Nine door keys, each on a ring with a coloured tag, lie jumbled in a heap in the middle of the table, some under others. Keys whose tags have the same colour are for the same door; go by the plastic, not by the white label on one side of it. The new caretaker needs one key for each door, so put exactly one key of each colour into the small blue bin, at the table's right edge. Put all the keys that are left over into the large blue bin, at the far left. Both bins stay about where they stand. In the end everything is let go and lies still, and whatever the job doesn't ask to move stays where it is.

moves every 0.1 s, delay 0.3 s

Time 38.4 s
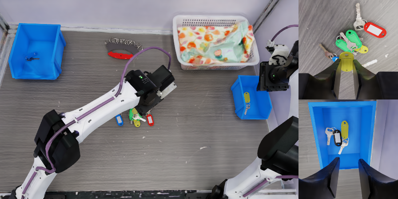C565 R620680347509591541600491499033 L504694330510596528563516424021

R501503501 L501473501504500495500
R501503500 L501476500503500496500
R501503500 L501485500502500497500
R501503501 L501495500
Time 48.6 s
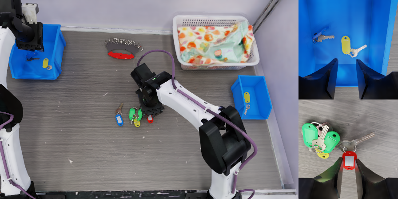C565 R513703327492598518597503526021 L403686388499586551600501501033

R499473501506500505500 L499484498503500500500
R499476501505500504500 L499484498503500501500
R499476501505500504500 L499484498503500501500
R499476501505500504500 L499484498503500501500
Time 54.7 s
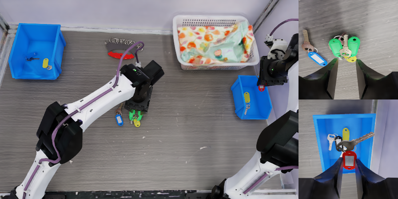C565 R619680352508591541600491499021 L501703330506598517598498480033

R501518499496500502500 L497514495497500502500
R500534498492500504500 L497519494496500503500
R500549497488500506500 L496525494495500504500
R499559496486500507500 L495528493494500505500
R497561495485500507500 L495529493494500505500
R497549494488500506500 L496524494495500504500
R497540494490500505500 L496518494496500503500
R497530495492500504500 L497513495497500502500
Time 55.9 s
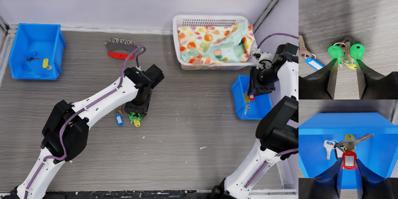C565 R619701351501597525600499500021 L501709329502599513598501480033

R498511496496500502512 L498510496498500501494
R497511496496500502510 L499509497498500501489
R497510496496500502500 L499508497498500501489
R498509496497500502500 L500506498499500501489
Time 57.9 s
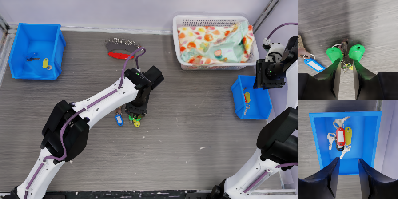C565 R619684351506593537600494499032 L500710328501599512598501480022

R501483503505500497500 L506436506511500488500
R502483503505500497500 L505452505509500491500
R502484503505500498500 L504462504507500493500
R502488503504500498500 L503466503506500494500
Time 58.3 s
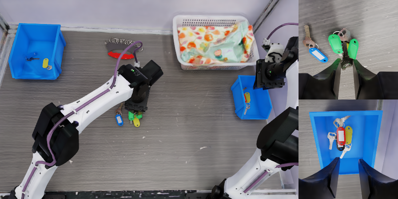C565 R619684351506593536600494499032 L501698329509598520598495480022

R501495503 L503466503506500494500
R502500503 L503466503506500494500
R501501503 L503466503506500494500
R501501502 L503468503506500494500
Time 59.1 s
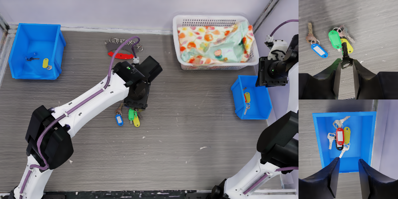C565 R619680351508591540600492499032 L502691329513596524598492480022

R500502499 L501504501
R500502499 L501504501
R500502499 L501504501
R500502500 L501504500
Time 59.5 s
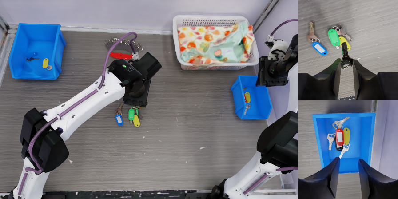C565 R619680351508591541600491499032 L502688330515595526597490479022

R500502499 L501504501
R500502499 L501504501
R500502499 L501504501
R500502499 L500504500
R500502500 L500505500
R499502500 L500505500
R499502500 L500505500
L500505500
R499502500 L500504500
L500503500
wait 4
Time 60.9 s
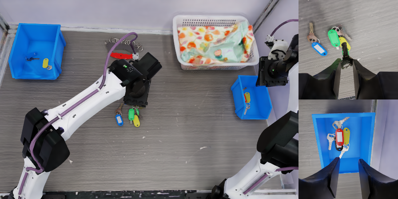C565 R619680351508591541600491499032 L502688330515595526597490479022

hold
hold
hold
hold
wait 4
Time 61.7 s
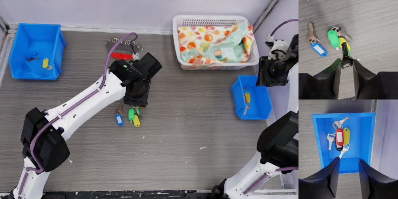C565 R619680351508591541600491499032 L502689330515595526597490479022

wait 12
R491494495498502501500 L489493506501501501500
R482488490496503502500 L477487512503501502500
R464480487496504503500 L457475522506500503500
R450470488497505503500 L440463529509499504500
R433466489500505502500 L428448537512498503500
R424465488502506501500 L425439538514498502500
R419471484503506501500 L426441536514499502500
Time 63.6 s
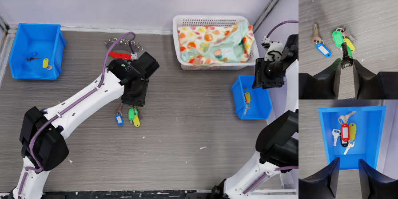C565 R612681349505594534600495499032 L496689333512596526598493479022

R419483481501507502500 L428448534513500502500
R420495481500508503500 L428454535512500503500
R422501482499508503500 L428456537513500502500
R423504483500508503500 L429455539515500502500
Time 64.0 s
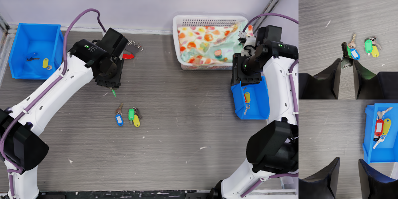C565 R585674347503594534600497501032 L474675346510592539599496485022

R424503486501508503500 L429454540517500501500
R424504487502508503500 L431455543519501500500
R425505489503508504500 L432456546521501499500
R424510489502508504500 L432461547521501499500
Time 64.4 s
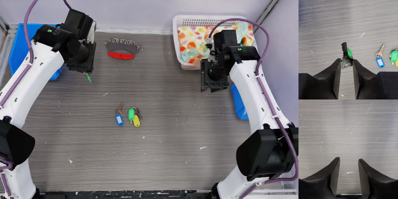C565 R561679342500596528600499501032 L453671356504590544599501490022

R424516489500507503500 L432464548521501500500
R424522491498507503500 L432469549520501501500
R422521494499507503500 L432475551520501501500
R423520497501506503505 L437499549514500501500
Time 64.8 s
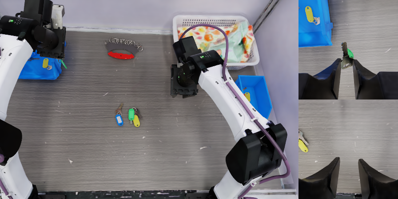C565 R532682336497596528600503502032 L427665369500584555600503497022

R425520497502505504505 L441520545508500501500
R443522496500504501500 L460532535501501500500
R461523497498504497500 L476536527497502499500
R478517502498504496500 L491522520498503498500
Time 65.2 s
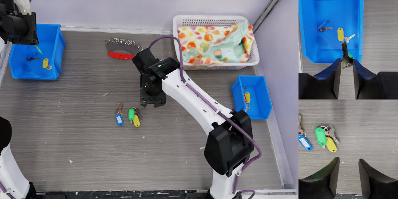C565 R507693331496598522600504503037 L405665380495578563600504503022

R488512504498503495500 L496509515501503498500
R496505504499503496500 L499495509503503499500
R498501504500502496500 L501489506504503499500
R501497503501502497500 L501488506504503499500
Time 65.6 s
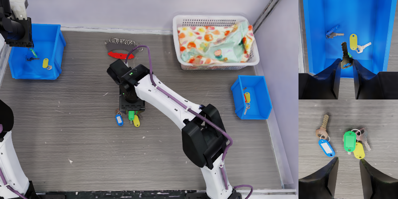C565 R496702329498598517600502503037 L399680386495582557600504504022

R502495503501502498500 L500487506504503499500
R502494502502502498500 L499487506504503499500
R502494502502502498500 L500487506504503499500
R502494502502502498500 L500491504503503500500
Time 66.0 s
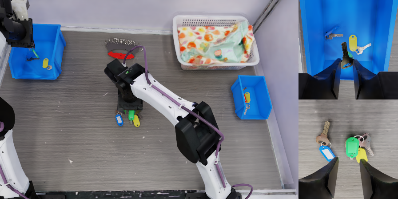C565 R495704330499599516600500502037 L399680386495582557600504504022

R502494502502502498500 L500497502
R501495502
R500496501
R500498500
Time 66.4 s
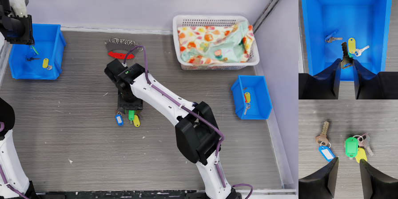C565 R495703330500599516600500502037 L400677388497580560600503502022

hold
hold
hold
hold
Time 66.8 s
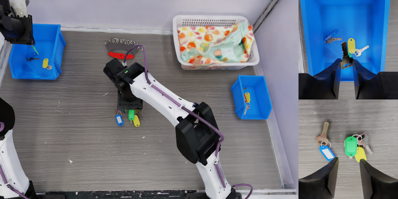C565 R495702330502598517600498500037 L400677388497580560600503500022

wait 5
R500508500498501500500 L499511500498499499500
R501515499497502498500 L498522500495499499500
R501521498496501497500 L497541500492499499500
R502523498496501497500 L496555499489499498500
R502519498496501497500 L498558497488499498500
R502515498497501498500 L499556496488499498500
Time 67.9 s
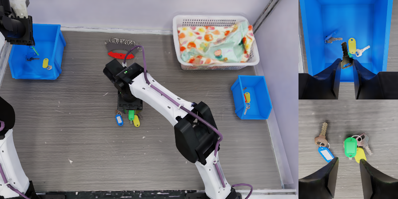C565 R496704330503599516600497500037 L399680388497581558600503501022

R501511499 L501547495490500498500
R501508499 L501538495492500499500
R501505499499500500500 L501527495494500499500
R501505500 L502519496496500499500
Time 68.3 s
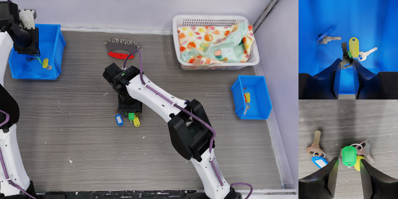C565 R496711329507599512600493500037 L398699387499588547600501501022

R501505499 L501511497
R501505499 L501507498
R501505499499500500494 L501505498499500500514
R501505499499500500494 L501504498499500500512
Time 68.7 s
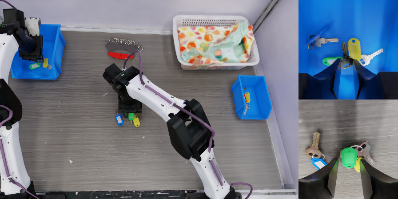C565 R496711329507599512600493500037 L398705386499590543600500501022

R501505499499500500489 L501505498499500500510
R501504499499500500489 L501505498
R500504499499500500489 L501504498
R499504499499500500489 L501504498
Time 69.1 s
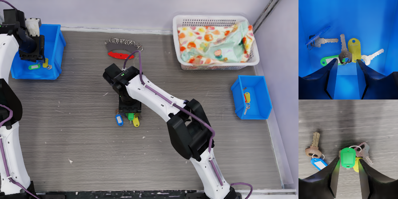C565 R496711329507599512600493500031 L398706386499591542600500501034

R499505499499500500489 L501504498
R500505499499500500489 L501504498
R500505499499500500494 L501502499
R500504499499500500494
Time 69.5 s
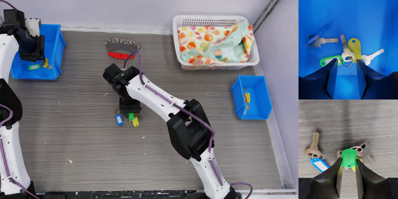C565 R496711329507599512600493500021 L398706386499591542600500501034

R500502499499500500494 L500489502502500500500
R499501499500500501504 L500480503504500500500
R499498500 L500461504508500501500
R498496500 L500443506512500502500
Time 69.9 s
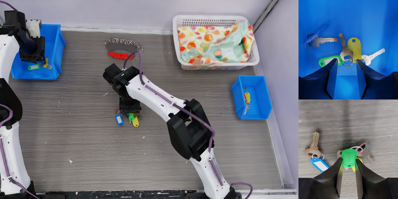C565 R496711329507599512600493500021 L398707386499591541600500501034

R498492501501500502500 L500423506516500502500
R497487502502500503500 L500406506519500503500
R496480503504500504500 L500411505518500503500
R495473504505500506500 L500426503515500502500
R494459505508500508500 L500451501510500501500
R493446507510500511500 L500467501507500501500
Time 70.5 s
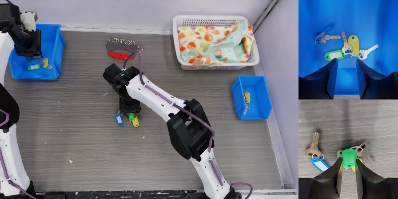C565 R496711329507599512600493500021 L398691387498586551600502501034

R493435507512500512500 L500472501506500501500
R495427507513500513500 L500472501506500501500
R497433504512500511500 L500472501506500501500
R499443502510500509500 L500472501506500501500
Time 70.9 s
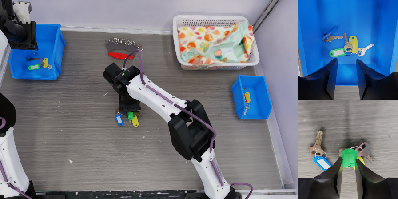C565 R495707330503599515600497500021 L398686387497584555600502501034

R500458501508500506500 L500473501505500501500
R501467500506500505500 L500477501505500501500
R501472500505500504500 L500485501
R501472500505500504500 L501496499
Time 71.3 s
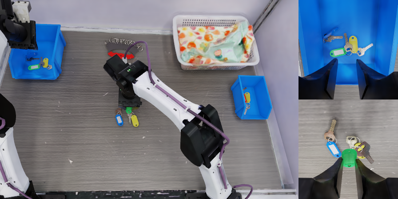C565 R494696332496597522600504499021 L398682387497582557600503501034

R501471500505500504500 L501504499
R501471500505500504500 L500508499
R501473500505500504500 L500508499
R502478500504500503500 L500508499
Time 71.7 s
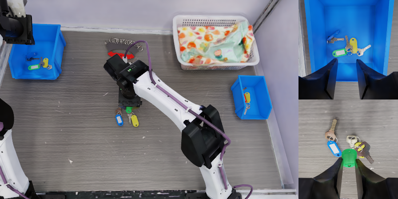C565 R494695332496597523600504499021 L398677388497580560600503501034

R502488499 L500508499
R502499499 L500508499
R502506499 L500507499
R502507499498500498500 L500506500
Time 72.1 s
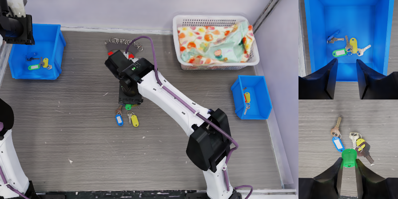C565 R493687332491596528600509500021 L398677388497580560600503501034

R502507499 L500504500
R501507499 L500504501
R500506500 L500504501
R500506500 L500503501
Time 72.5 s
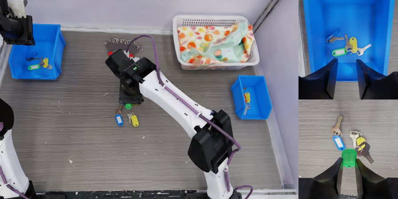C565 R494687332491596528600509500021 L398677387497580560600503501034

R500506500 L500503501
R500505501 L500503501
R500505501 L500503501
R500503501 L500503501
L500503501
L500503501
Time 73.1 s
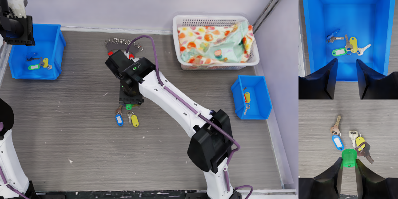C565 R494688331492596527600508500021 L398678387497580560600503501034

L500503501
L500502501
hold
hold
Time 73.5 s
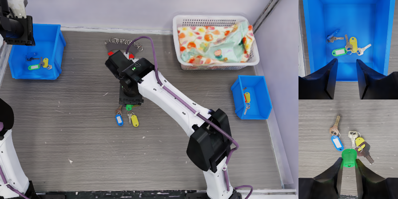C565 R494689331493596526600508500021 L398678387497580559600503501034

hold
L500498500
L500498500
L500498500
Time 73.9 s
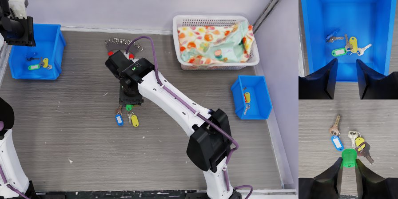C565 R494689331493596526600508500021 L398679387497581559600503501034

R512494502501499499500 L506493491496498499500
R525489504502497497500 L512488481493497497500
R550479508504496496500 L526477474492495496500
R570466511506496495500 L539469470492494496500
R581453515509497497500 L557471464492495495500
R582447516510496497500 L569471460494495495500
R581454513509495496500 L572479452493494494506
R581464510507494495500 L571483448493493494506
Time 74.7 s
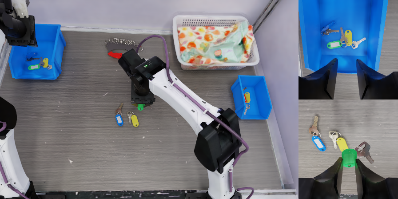C565 R508688333497597525600503501021 L404675384497584555600501505034

R581472508506494494500 L568490449494492494506
R581474508506494494500 L566498451493491495500
R579474509507494495500 L565507451493491495500
R578476511507493496500 L564511454494492495500
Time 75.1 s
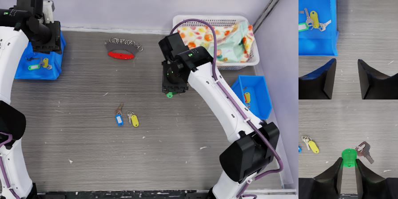C565 R537674340500594534600499500021 L431672371501588548600495506039

R578479512508493497500 L563514453494492495500
R577482514509493497500 L563512457495492495500
R576484516510493497500 L563511460496491494506
R574485517511492496500 L563512460496491494506
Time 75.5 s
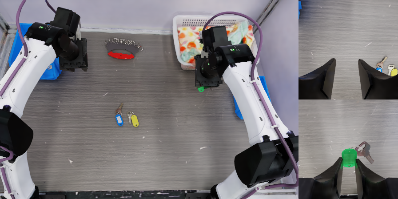C565 R564669343506593537600494499021 L454680356503593537599493509040

R575485520512492496500 L562515460496491494506
R576485525513493495500 L563517461496492495500
R576494527512494495500 L560526461494493496500
R574505527511495496500 L556536461492494498500
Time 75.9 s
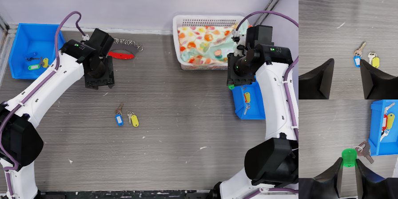C565 R587668345509591540600491498021 L473685345506594532599490511046

R554522521502496500500 L538544466489495503500
R536531518495497504500 L522545471488496507500
R517524519496497505500 L509534481490497508500
R504517516498497505500 L504522487492498507500
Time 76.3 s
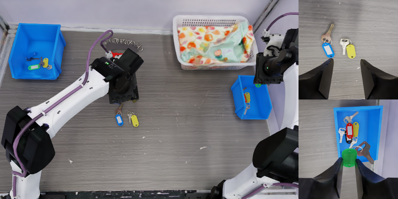C565 R612670348513589544599487496021 L493692333511595529598485513048

R498504509501497503500 L501509493495498505500
R497494508503497502500 L499503495497499504500
R497490509504497501500 L496500494497499504500
R498491508504497501500 L495500493497499504500
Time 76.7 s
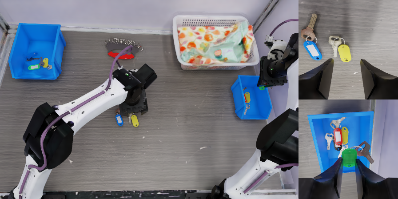C565 R620681351510592537599490496021 L499704328505598520598492515048

R497493507504497502500 L495499493497499504500
R497494506503498502500 L494499492497499504500
R497495506503498501500 L494499492497499504500
R498496505 L494499492497500504500
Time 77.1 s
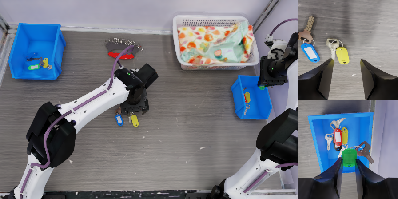C565 R620680352510592538599490497021 L500705329505598520598492516048

R499499503 L495500493497500503500
L496500495498500503500
L497501497
hold
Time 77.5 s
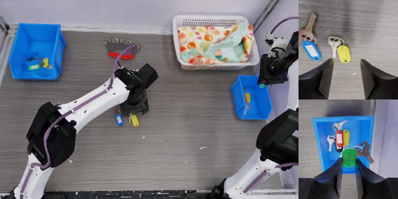C565 R619679353509591540600491498021 L499704328504598519598493516048

hold
hold
hold
hold
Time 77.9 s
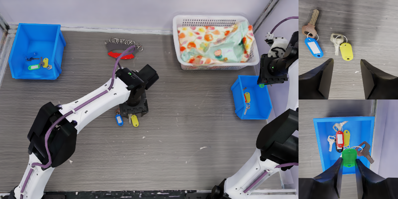C565 R619679353508591540600492499021 L498704326501599517599496516048

R500510500498500501500 L500508499499500501500
R500520500496500502500 L500516497498499502500
R499534500492500504500 L499522496496499503500
R498545499490500505500 L498525495496500504500
R497548497489500505500 L498523496496500503500
R498545496489500505500 L498519497497500503500
R497537495491500504500 L499514498
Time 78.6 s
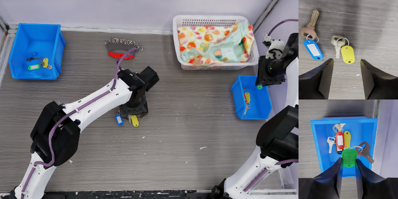C565 R619687354506594535600494499021 L498709326498599514599500517048

R497532494492500504500 L499511498498500501500
R498523494494500503500 L499511498
R498516495495500502500 L499511498
R498510496497500502500 L499511498
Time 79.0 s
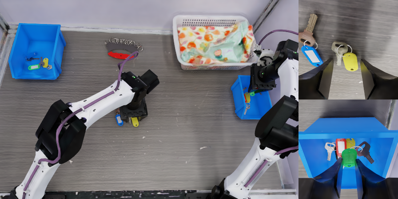C565 R619700353501597525600499499021 L497712325496599512599502517048

R498506496 L499511498
R499502497499500501514 L499511498498500501494
R498500497499500501512 L499511498498500501494
R497501497499500501510 L499510498499500501489
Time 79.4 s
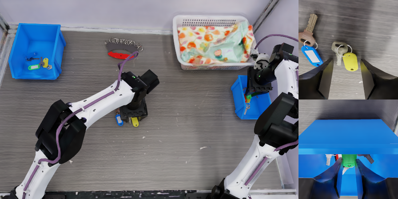C565 R619704352499598522600501500021 L497712325496599512599502517048

R498501497 L497510498499500502489
R498500497 L496510498498500503489
R498500497 L494510497498500503489
R498500497 L494510497498500503494
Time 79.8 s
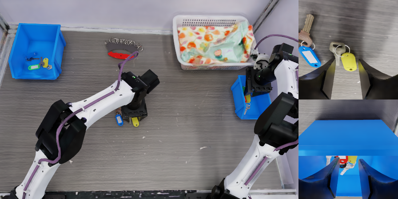C565 R619704352499598522600501500033 L498713325497599512599500517038

R498500497 L493510497498500503494
R499492498501500499500 L494505498499500502494
R499484498503500498500 L495500499500500502504
R500469500506500497500 L497488501502500499500
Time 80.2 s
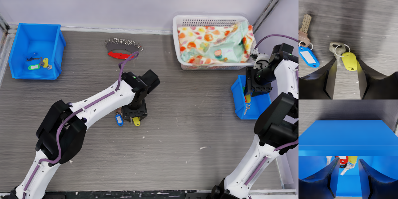C565 R619704353499598522600501500033 L499713325498599512599500517035

R502453501510500495500 L499477503504500497500
R502437501514500493500 L500463504507500495500
R502427501516500492500 L502450506509500492500
R500436499514500493500 L503438506511500490500
R500452498510500495500 L504430507513500489500
R500473497506500497500 L502436505512500490500
